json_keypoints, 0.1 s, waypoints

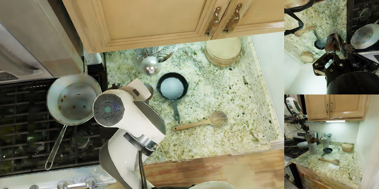R 486 150 323, 30 -8 -95, 16 99 -4, 34. Camera 263 112 1104, 31 -1 -95, -5 -100 -1
{"arm": {"points": [449.8, 159.9, 437.3, 481.9, 123.0, 324.4, 490.4, 176.5, 322.4]}}

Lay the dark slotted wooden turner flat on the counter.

{"arm": {"points": [463.6, 167.9, 467.6, 497.9, 137.4, 353.4, 503.1, 191.4, 353.5]}}
